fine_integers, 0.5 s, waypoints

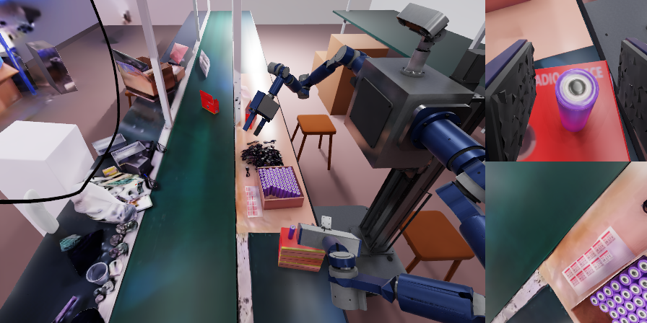R 467 -242 240, 50 43 -75, -58 -48 -66, 85. L 276 276 200, -18 -68 -71, -96 26 0, 35. Camera 542 711 887, -3 -75 -66, -100 3 0
46713,-24176,23958,-22218,10387,-3846,8543,27566,27584,20003,14856,-19475,6188,3508

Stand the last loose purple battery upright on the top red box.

46714,-24179,23942,-22217,10394,-3834,8600,27556,27643,21560,14857,-19472,6191,3607
